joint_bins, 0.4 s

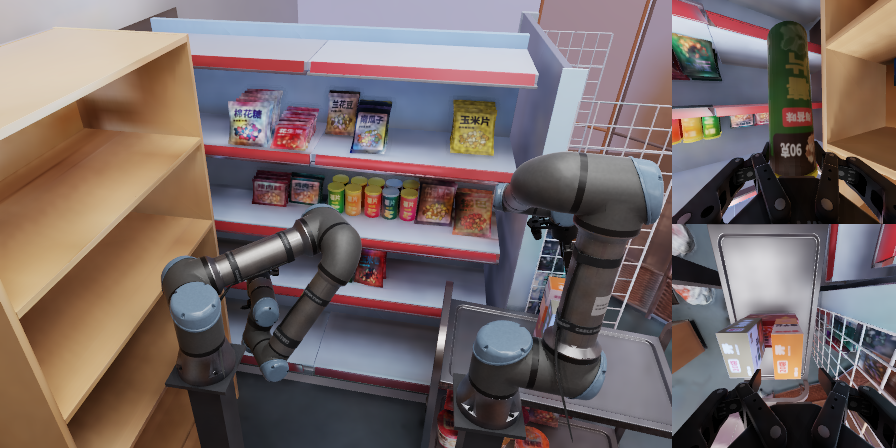R joints -96 -98 -116 -56 74 269, 460 -615 348, -3 -28 -96, 100 -9 0, 87. L joints 36 -8 137 -289 -12 162, 474 383 234, 91 42 -8, -42 91 5, 68. Camera -843 -132 1272, 83 14 -54, 17 -99 0

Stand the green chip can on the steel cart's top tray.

128 128 128 128 128 128 255 93 127 127 121 128 139 79
